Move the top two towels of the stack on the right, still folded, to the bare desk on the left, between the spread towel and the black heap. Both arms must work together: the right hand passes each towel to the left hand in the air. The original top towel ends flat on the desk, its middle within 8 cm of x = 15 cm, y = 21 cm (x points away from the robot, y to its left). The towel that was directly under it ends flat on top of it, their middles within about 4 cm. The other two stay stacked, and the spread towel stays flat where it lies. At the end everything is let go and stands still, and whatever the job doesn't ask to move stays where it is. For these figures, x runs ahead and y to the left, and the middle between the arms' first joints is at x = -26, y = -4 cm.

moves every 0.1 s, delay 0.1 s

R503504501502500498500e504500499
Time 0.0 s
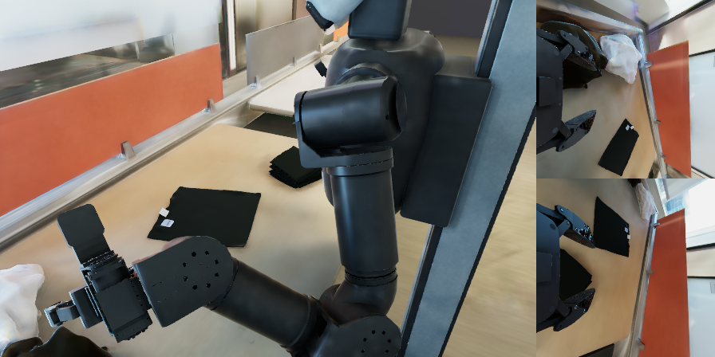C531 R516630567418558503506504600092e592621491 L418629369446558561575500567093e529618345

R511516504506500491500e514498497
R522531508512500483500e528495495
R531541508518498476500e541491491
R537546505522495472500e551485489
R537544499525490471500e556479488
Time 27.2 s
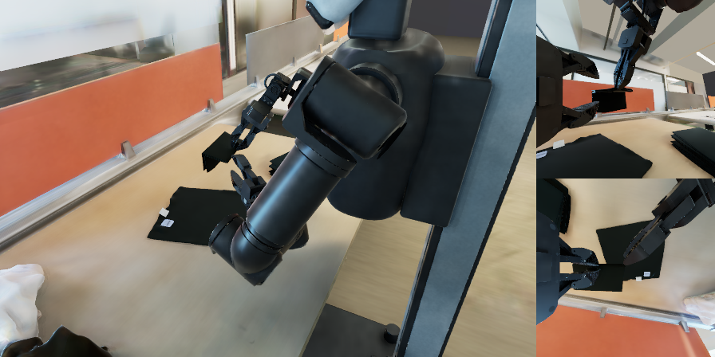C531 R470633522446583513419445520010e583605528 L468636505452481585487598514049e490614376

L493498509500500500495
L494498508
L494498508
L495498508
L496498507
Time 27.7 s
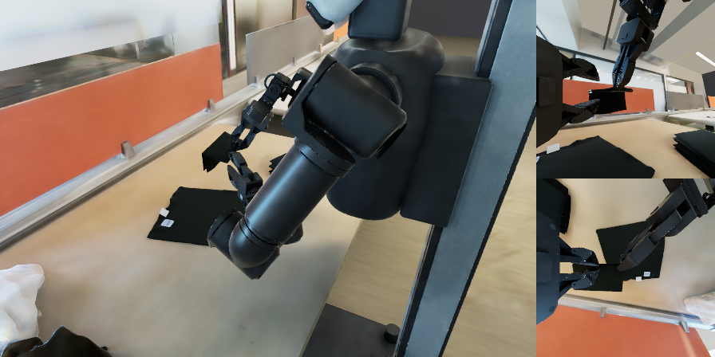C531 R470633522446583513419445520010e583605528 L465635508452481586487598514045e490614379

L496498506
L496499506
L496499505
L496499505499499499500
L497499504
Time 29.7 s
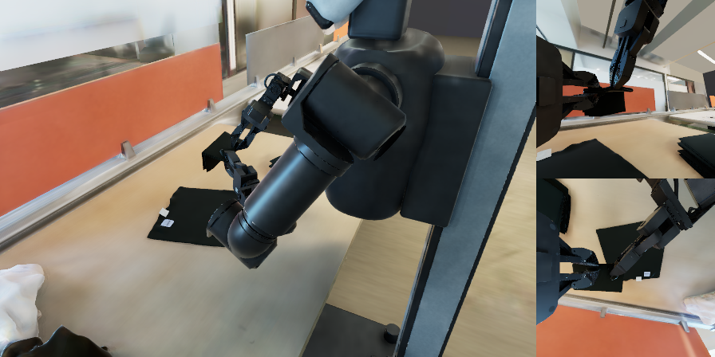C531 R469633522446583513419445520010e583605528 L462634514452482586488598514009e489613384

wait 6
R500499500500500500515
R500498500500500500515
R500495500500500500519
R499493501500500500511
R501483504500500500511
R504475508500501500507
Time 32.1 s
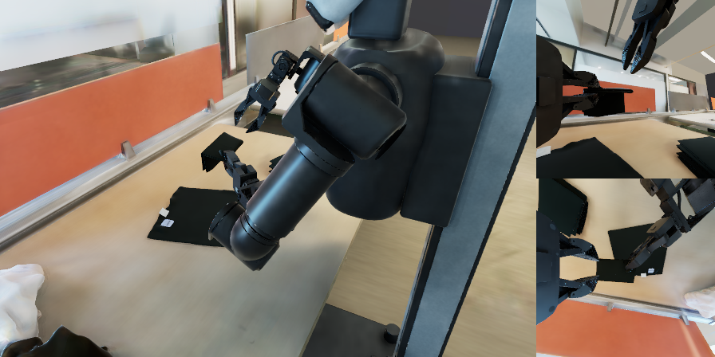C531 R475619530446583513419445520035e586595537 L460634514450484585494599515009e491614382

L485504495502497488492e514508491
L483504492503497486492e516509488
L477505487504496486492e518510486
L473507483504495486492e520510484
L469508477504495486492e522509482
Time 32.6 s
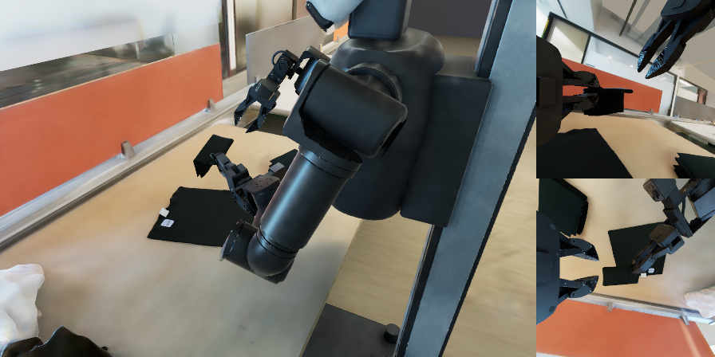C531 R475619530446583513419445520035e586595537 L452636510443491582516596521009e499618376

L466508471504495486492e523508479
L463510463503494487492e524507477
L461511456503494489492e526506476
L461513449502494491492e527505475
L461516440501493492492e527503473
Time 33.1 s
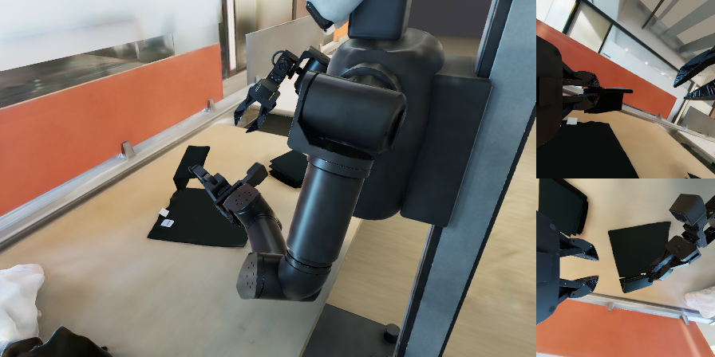C531 R475619530446583513419445520035e586595537 L436640493436499577534590529009e511621366

L463516434500493493492e528500472
L467516430498494495492e528498471
L471515426496495497492e528496471
L475515423495495498492e527494471
L480514421494496499492e527492472
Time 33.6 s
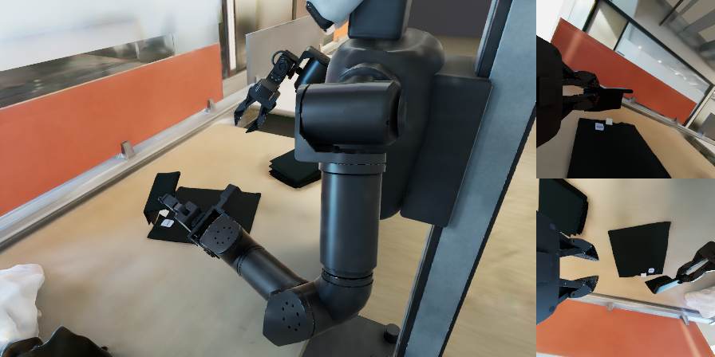C531 R475619530446583513419445520035e586595537 L422647460430507572538588529009e524621352

L486512422492497499492e526490473
L490510424491497500492e524489474
L494507429490498501492e522488476
L498507434490499500492e520487478
L500505440490499500492e518487480
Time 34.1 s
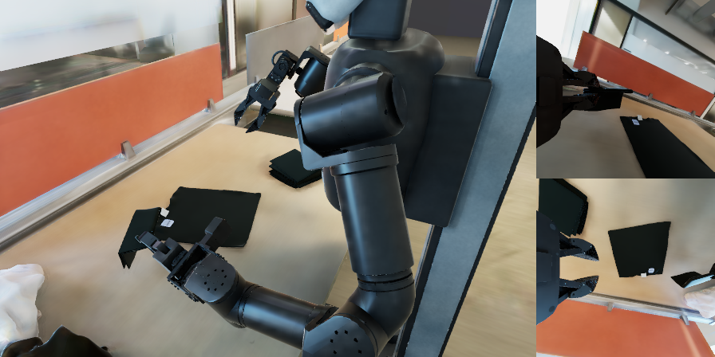C531 R475619530446583513419445520035e586595537 L418652425429518568538591517009e536616341

L502503447491500501492e515488483
L503502456492500501492e513489486
L503502464493500500492e510491488
L503501475495500500492e507493491
L502500485497500500492e504496495
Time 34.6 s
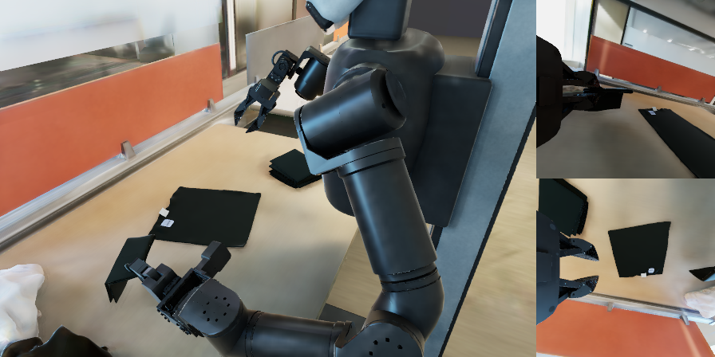C531 R475619530446583513419445520035e586595537 L420653405429525565538593505009e542611334

L502500494e502498498
hold
hold
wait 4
L505503500
L510506501499500499492
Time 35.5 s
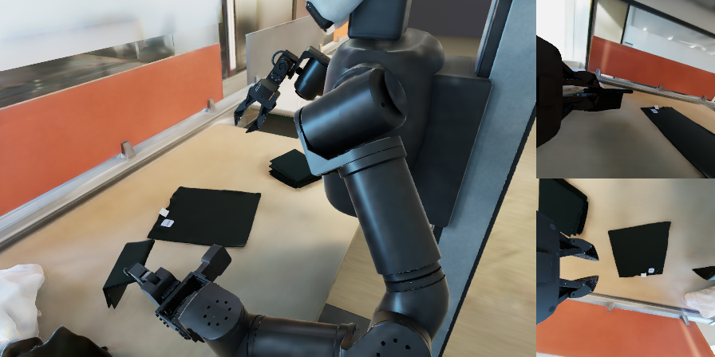C531 R475619530446583513419445520035e586595537 L421653404429526565538593504009e543610333

L513508501
L514508501500500498492
L514509501
L514508502501501498492
L514508503
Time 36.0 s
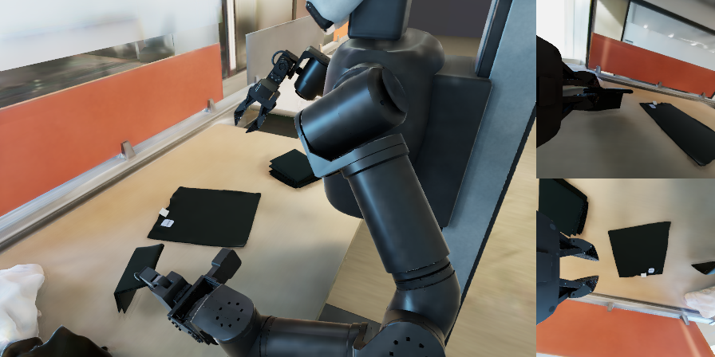C531 R475619530446583513419445520035e586595537 L427657404430528566540592503009e547609333

L513508502500500498492
L514509502
L514508502500500498492
L514509502501500497492e505494494
L514508502e505493493
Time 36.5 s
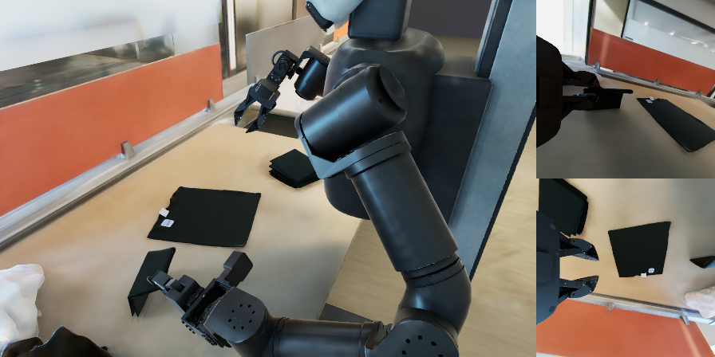C531 R475619530446583513419445520035e586595537 L433660405431530566543590504009e551607333

L515509502500500497492
L513509502
L512511501
L511514500500500498492
L511515500500500497492
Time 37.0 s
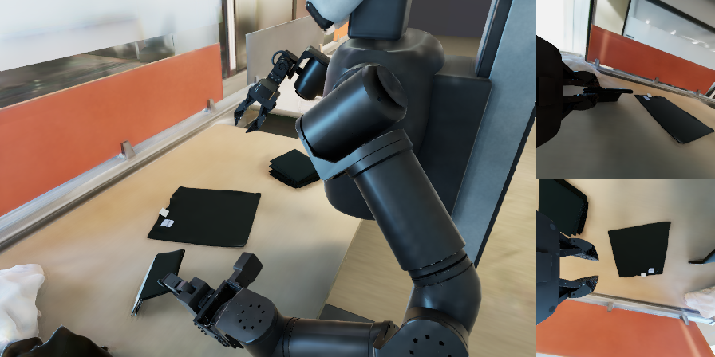C531 R475619530446583513419445520035e586595537 L439664405432532566545589504009e553606332

L509512501
L508511501500500498492e498497495
L508511501e497497495
L507509501
L507509501
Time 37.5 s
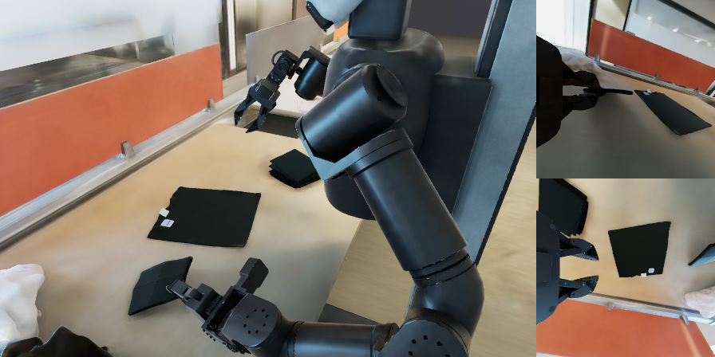C531 R475619530446583513419445520035e586595537 L442669406433533566547588504009e553605331

L505507500500500499492
L504507501
L503507501
L503507501
L502506501500500499492
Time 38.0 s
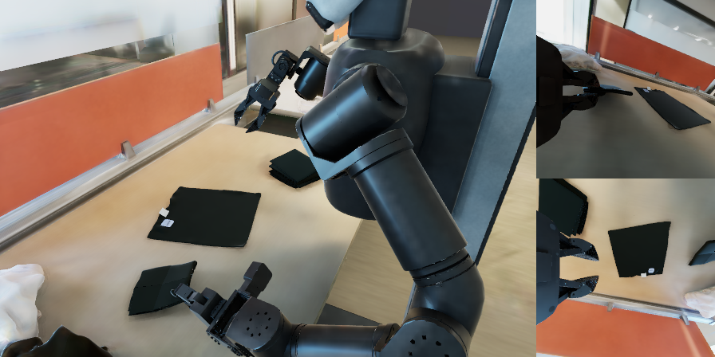C531 R475619530446583513419445520035e586595537 L444672406433534566548588504009e553605331

L502506501
L502506501
L502506501
L501506501e496500497
L501505501501500499492e495500497
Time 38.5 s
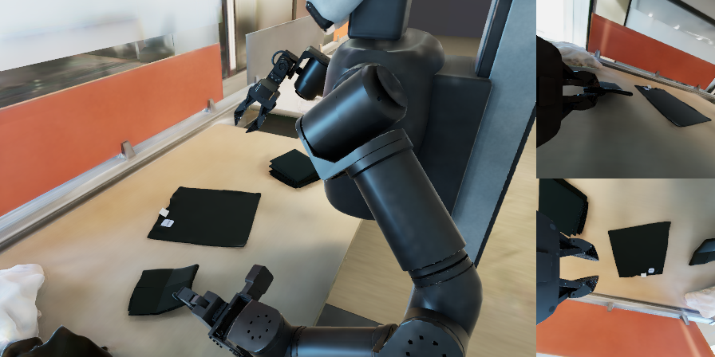C531 R475619530446583513419445520035e586595537 L445674406433535566549587504009e553605331

L502506501
L502506501
L502506501
L501505501
L501503501
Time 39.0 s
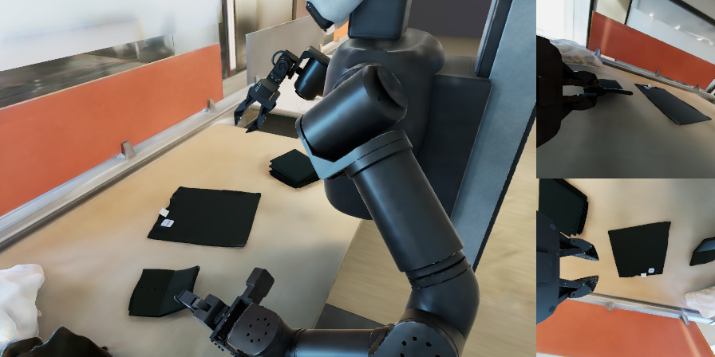C531 R475619530446583513419445520035e586595537 L445677406433535566550587504009e552606331

hold
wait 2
L500501502500500499514
L500501503500500499510
L501500501500499499515
L502498500500500499509
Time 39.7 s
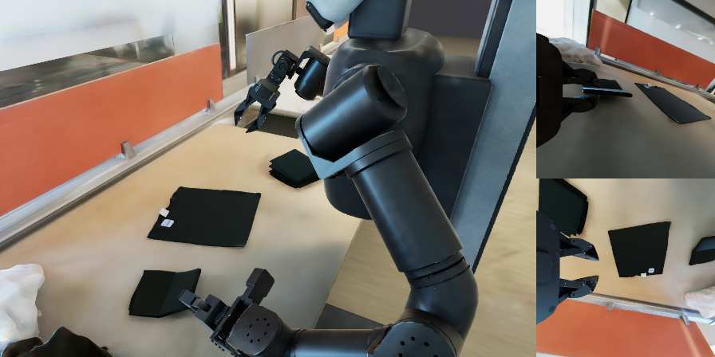C531 R475619530446583513419445520035e586595537 L446677406433535566550586504019e552605331

L507499495500500500506
L509500490
L511502488
L508501490
L508501490
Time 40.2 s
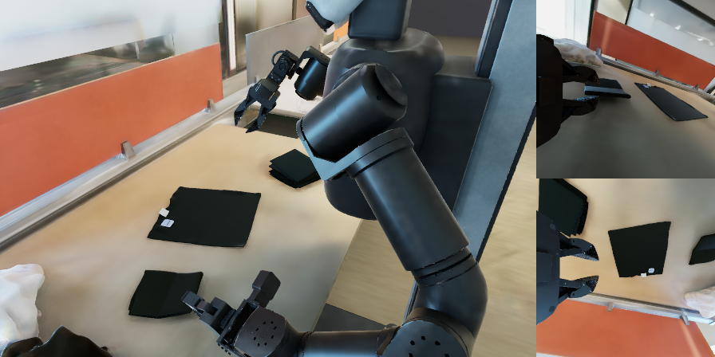C531 R475619530446583513419445520035e586595537 L450677403433535566550586505024e554603329

L509500489
L510500488
L508500491
L510487488500500500513
L514473484500500500513
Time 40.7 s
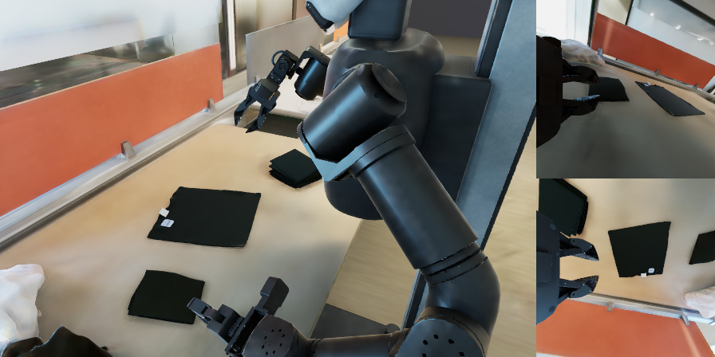C531 R475619530446583513419445520035e586595537 L454675399433535566550586505027e558598327

L516458482499500500524
L516450483499500500518
L509467489500500500512
L504489495
L501499499
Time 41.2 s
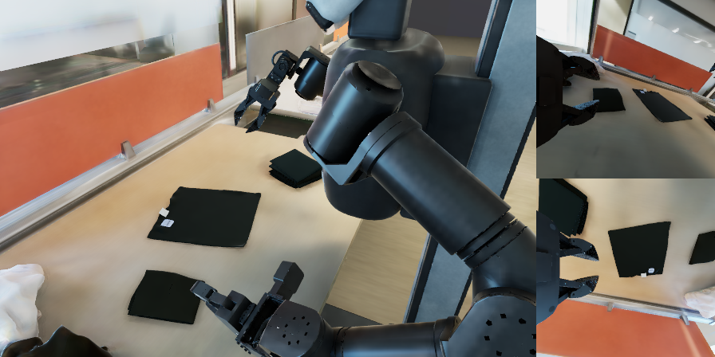C531 R475619530446583513419445520035e587595537 L460659393434535566550586505050e566587322

hold
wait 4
R500502500499500501500e503501498
R501507499498501502500e507506494
R503514498496502502500e511512488
R506521497495503503500e517517481
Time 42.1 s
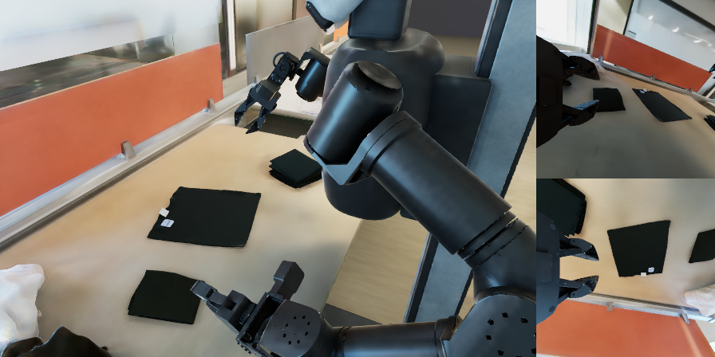C531 R475621530445582512421443522035e590598533 L460659393434535566551586505050e566587322

R510527499494506504500e524520475
R517534502493508504500e530520468
R525538506493510503500e537518463
R535542513494513502500e542514458
R544544517496515501500e546508455
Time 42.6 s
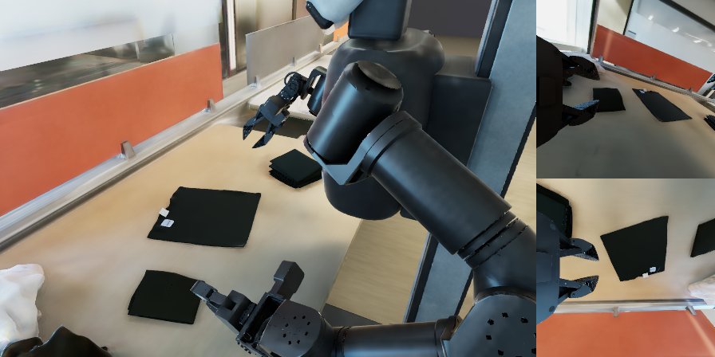C531 R484637533440579512430441539035e605605518 L460659393434535566551586505050e566587322

R556546521497516499500e549501452
R566545524499516497500e550493451
R575542526501516495500e548485453
R579537525503515493500e544479456
R580530523504514492500e539475459
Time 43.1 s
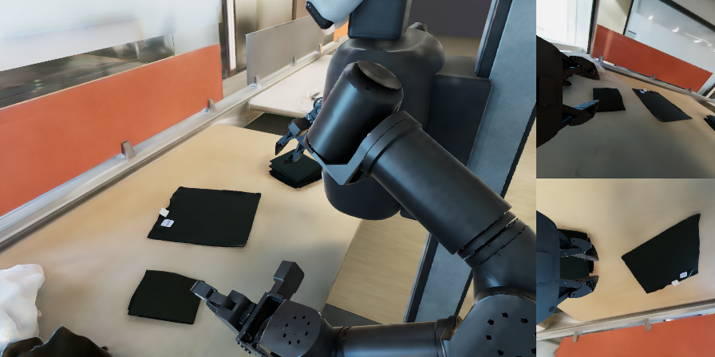C531 R515657545449581528441443557035e627602497 L460659393434535566551586505050e566587322

R575522519504511493500e533474464
R565515515504509493500e527475471
R551510511504507494500e519480479
R531504506503504497500e511487487
R514502502e505494494
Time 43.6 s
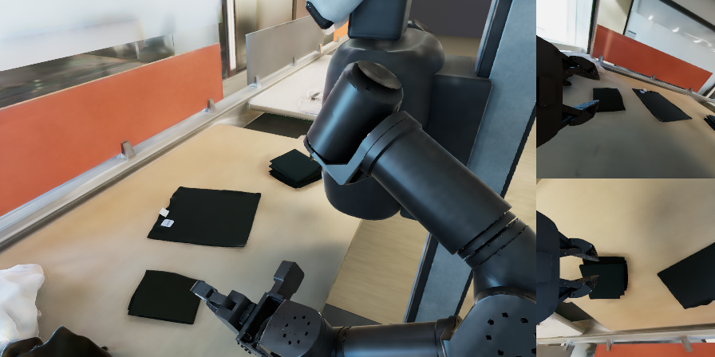C531 R543664553462583540444444561035e639593484 L460659393434535566551586505050e566587322

R503500501
hold
hold
hold
R497503503500500500490
R494507506500501500490
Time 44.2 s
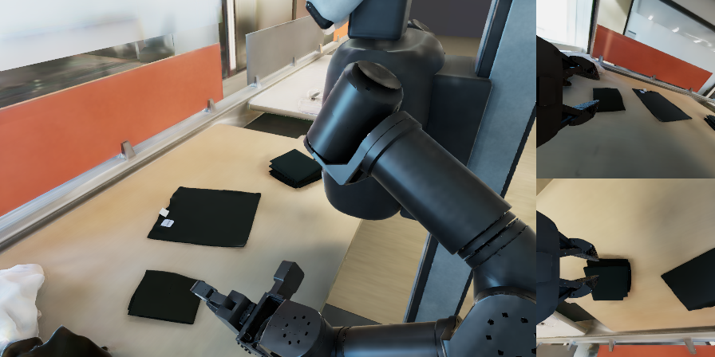C531 R543664553462583541444444561034e639593483 L460659393434535566551586505050e566587322

R492510508500501500492
R492511507
R493509507
R494508507
R495507506501501501500
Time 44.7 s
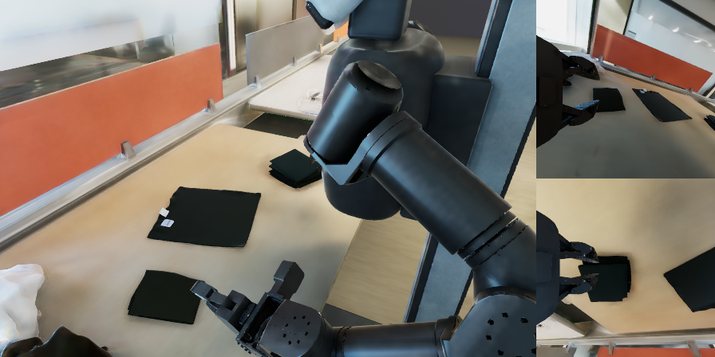C531 R540669557462583541444444561026e636596486 L460659393434535566551586505050e566587322

R495507505
R496507504
R496506504
R497504503
R498504502
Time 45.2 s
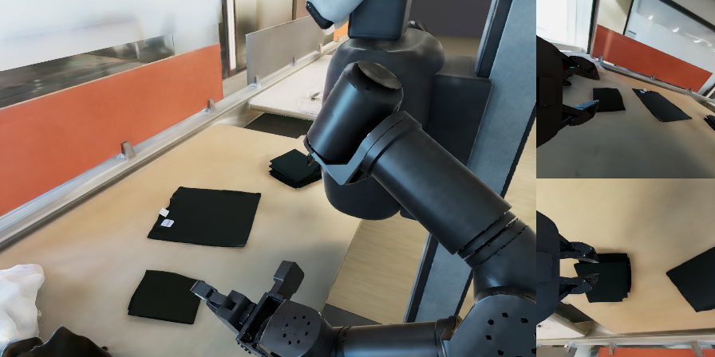C531 R538672559462582542445443562026e634599487 L460659393434535566551586505050e566587322

R499505501
R499506499
R499506499
R500506500
R500505500
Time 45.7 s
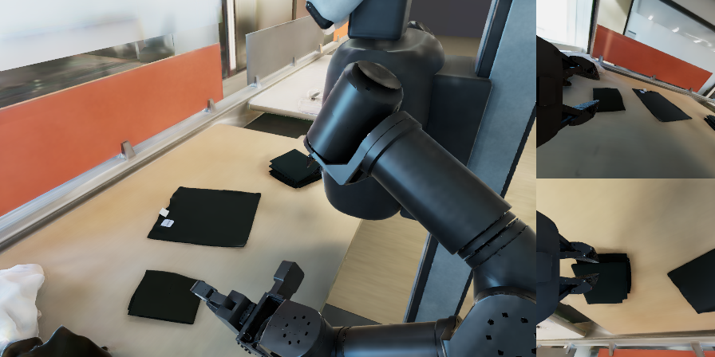C531 R538674560462582542445443561026e633600488 L460659393434535566551586505050e566587322

R500505499
R499505499
R499506500
R499506500
R500506499
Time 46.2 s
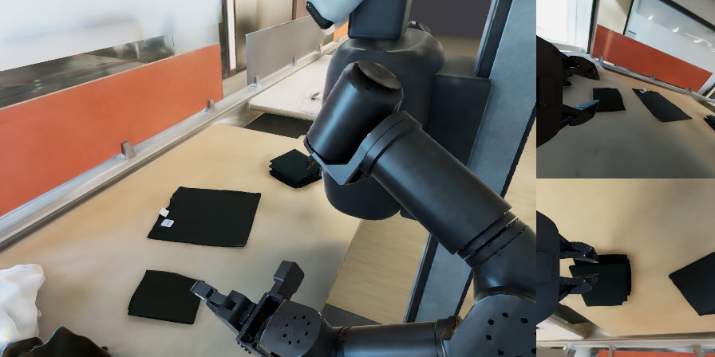C531 R538677560462582542445443561026e632600488 L460659393434535566551586505050e566587322

R500505499
R500504499
R499502499
hold
hold
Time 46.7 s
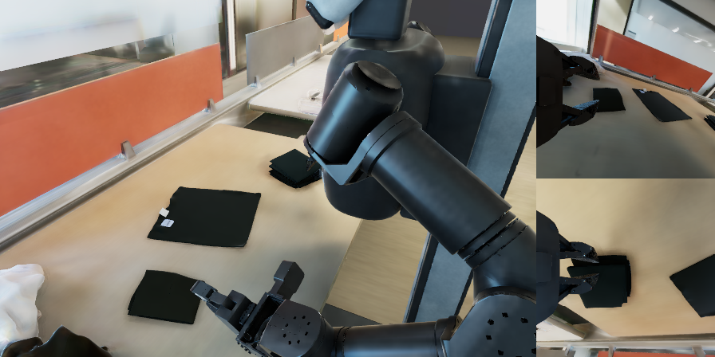C531 R537678560462582542445443561026e632601488 L460659393434535566551586505050e566587322

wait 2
R501503500500501500500
R501504500
R501502499500501499493
R502500498500501499493
R502499498500500500485
R503499497499500500488
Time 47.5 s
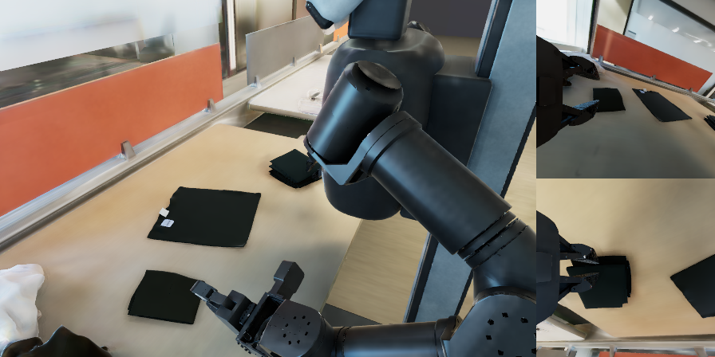C531 R538678559462582543446443562018e632601487 L460659393434535566551586505050e566587322

R503500498499500500482
R501500499500500500486
R500499500500500500489
R500499500500500500490
R500499500500500500490
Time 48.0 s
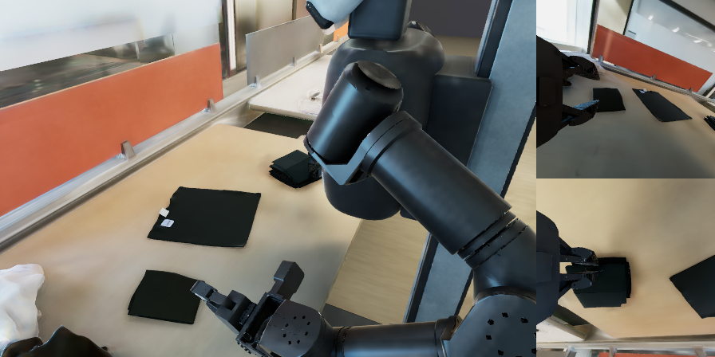C531 R538678559463583542446444562010e632600486 L460659393434535566551586505050e566587322

hold
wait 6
R500499501504500503490
R500497501508500507490
R502495498508500507490
R504494497507500506490
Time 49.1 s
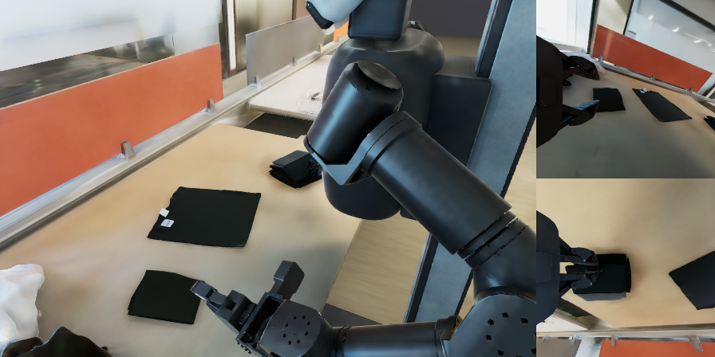C531 R538676559456575549451434557010e634599484 L460659393434535566551586505050e566587322

R500478494503499502490
R499464490498500498490e511486505
R492454491498499498490e510487511
R489456488498497498490
R483459487499496499490
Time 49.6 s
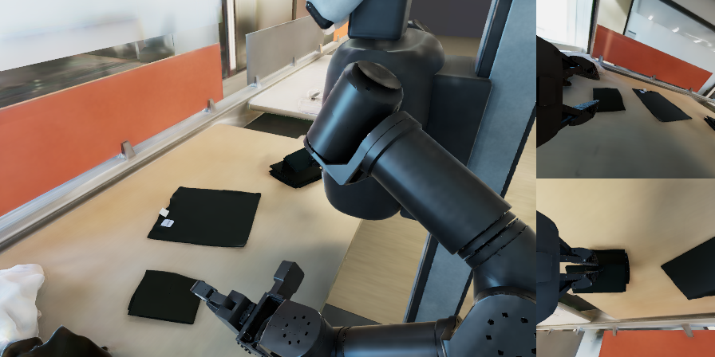C531 R537661555457577548449436557010e637595484 L460659393434535566551586505050e566587322

R476460486499495499490
R466464482499493499490
R459465481499491499490
R456466479499490500490
R456465481499491500490
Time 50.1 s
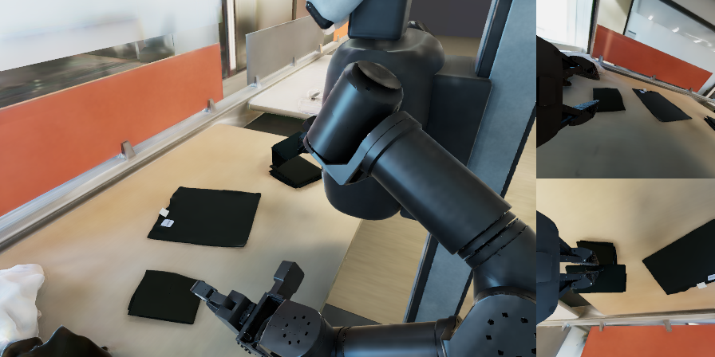C531 R522644546455580540440440553010e630600495 L460659393434535566551586505050e566587322

R456466480499491499490
R455464480499490500490
R455465480499490500490
R456464481500491500490
R471478489501494501490
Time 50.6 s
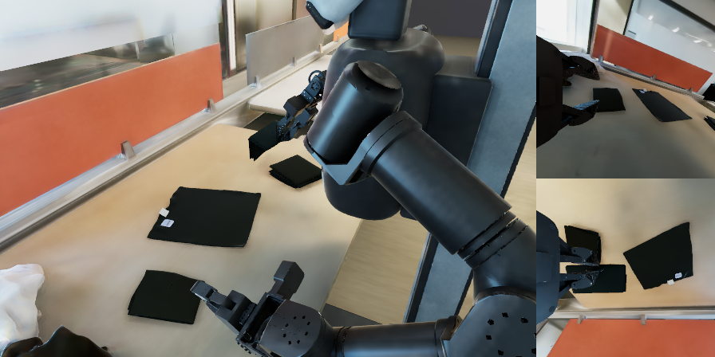C531 R503628535453583530430445545010e612609508 L460659393434535566551586505050e566587322

R487490498501498502490
hold
hold
hold
R491502496500497500491e494500505
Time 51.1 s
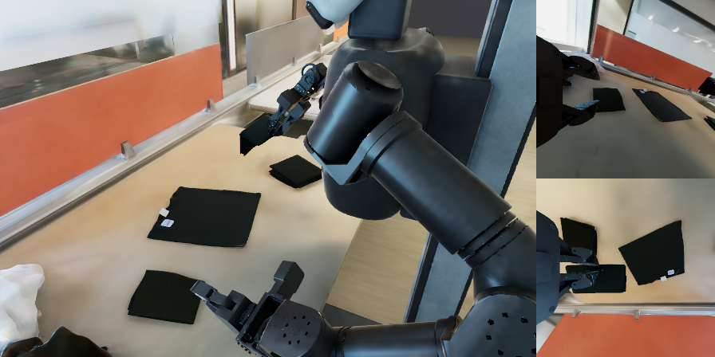C531 R500626534451582529430443543010e603610513 L460659393434535566551586505050e566587322

R469506487499491501491e480500515
R447509477498485501491e464497526
R437511473499482500491e454492534
R440511477501483499491e454487535
R454511486503487498491e461484530
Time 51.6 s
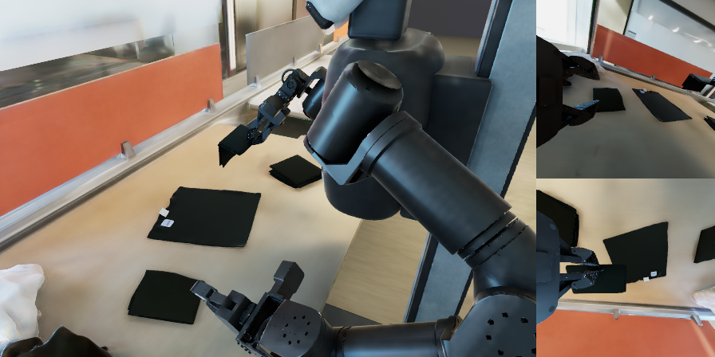C531 R476631523446583515422444527010e591608522 L460659393434535566551586505050e566587322

R472507495503492498491e475487520
R488502499501497499491e489494508
R496499500
hold
hold
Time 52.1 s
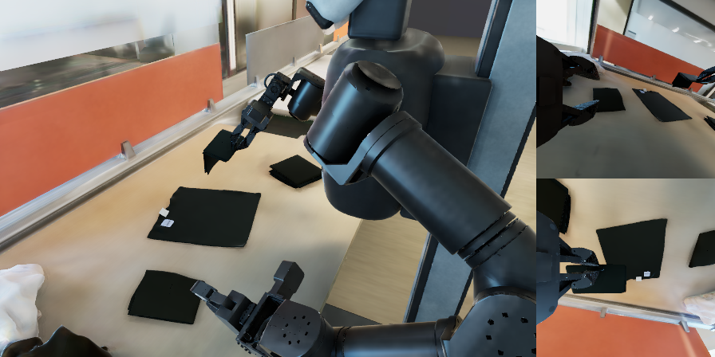C531 R469633522446583513419445520010e583605528 L460659393434535566551586505050e566588322

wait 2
L499501502e500502501
L497502507501499500500e498505502
L494503514504498500500e495511505
L492504524506497501500e493516507
L489505531507496501500e490521510
L489505541508497500500e487525513
L489504548509497501500e483528515
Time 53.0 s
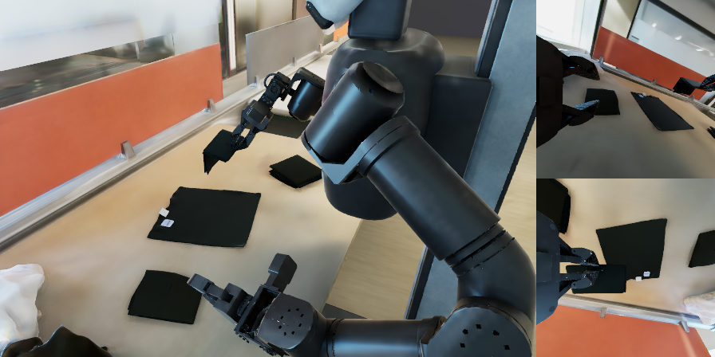C531 R469633521446583513419445520009e582605528 L455661404430529565549586515050e562595326

L489503555509497501500e480530518
L492502563509499501500e477531521
L493498569509500502500e473531523
L497495573509501502500e470530525
L501491577508502502500e468528527
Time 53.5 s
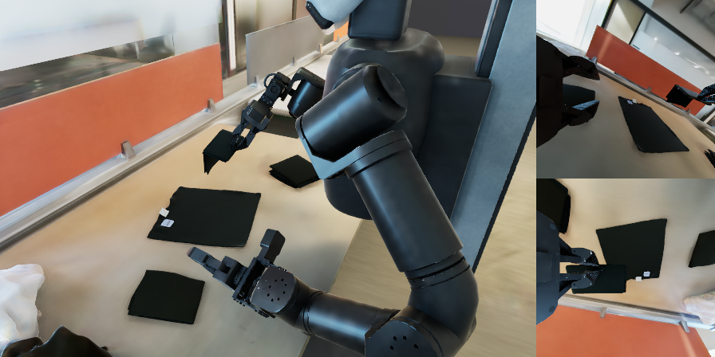C531 R469633521446583513419445520009e582605528 L450662433426517565546584530050e550609336

L505488578506504504500e465526528
L510485579504505505500e462523529
L514483576502506507500e461519530
L519479572502507509500e460516530
L521479565500507511500e459512529
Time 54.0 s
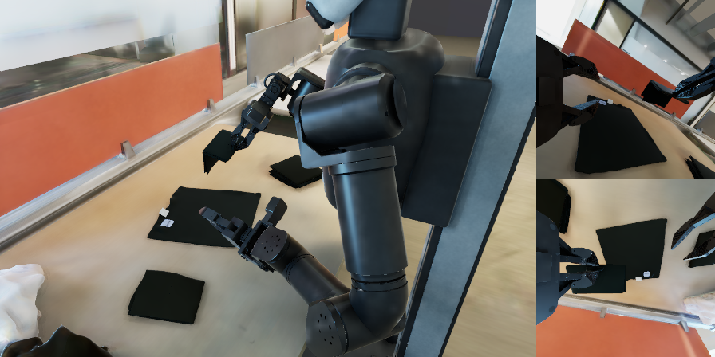C531 R469633521446583513419445520009e582605528 L453654469429506570539586532050e532619349

L523479559499508512500e459508528
L523479552498508514500e460504527
L522480544497508516500e461501526
L522481536496507517500e462498524
L519482529496507518500e464495522
